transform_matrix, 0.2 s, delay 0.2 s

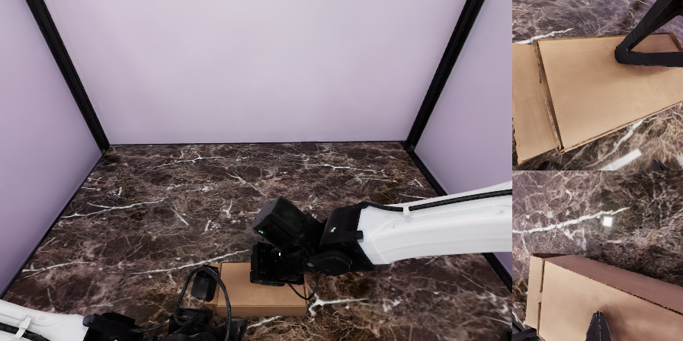R 192 6 64, 26 50 -83, 14 -86 -49, 0. L 104 65 51, 61 -46 -65, -33 -89 32, 70. Camera -87 1 580, 76 0 -65, 0 -100 -1
right matrix: 0.957 0.137 0.255 0.192 -0.011 -0.864 0.504 0.006 0.289 -0.485 -0.825 0.064; gripper: 0.000
left matrix: 0.721 -0.335 0.607 0.104 -0.026 -0.888 -0.459 0.065 0.693 0.315 -0.649 0.051; gripper: 0.070

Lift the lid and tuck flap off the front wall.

right matrix: 0.960 0.136 0.245 0.190 -0.002 -0.871 0.491 0.003 0.280 -0.472 -0.836 0.060
left matrix: 0.719 -0.336 0.608 0.113 -0.033 -0.891 -0.453 0.060 0.694 0.306 -0.652 0.044
